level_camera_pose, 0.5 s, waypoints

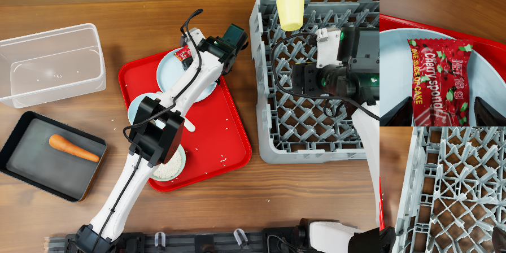R 273 674 343, -7 83 55, 99 0 13, 83. L -1 866 475, -39 80 45, 82 9 56, 54. Camera 891, -1 95 30, 100 1 0
R568668336493583555599500513083 L500717369461580545582509556054

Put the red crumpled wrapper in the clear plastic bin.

R568668336493583555599500513084 L498718369461581543582509557039
